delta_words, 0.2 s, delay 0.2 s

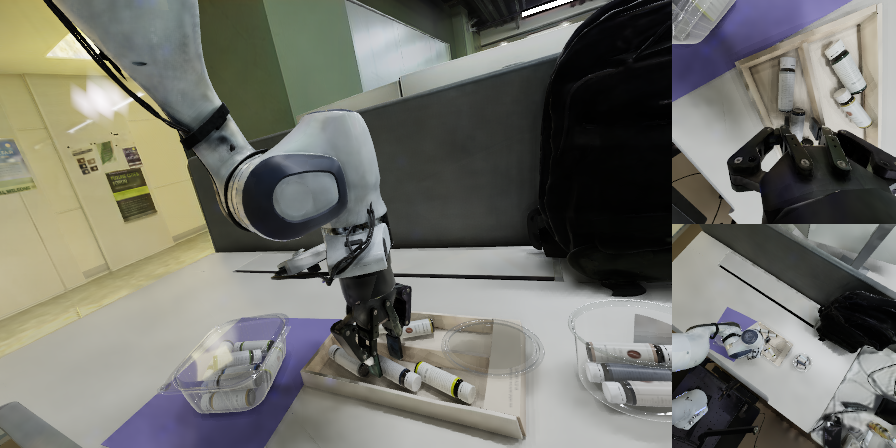R 1 315 406, 0 100 0, 77 0 63, 36. Camera 341, -6 24 97, 97 22 0

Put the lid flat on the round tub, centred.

R right 2 up 32 away 1 tipnear 8 ccw 13 tipleft 1 close 16
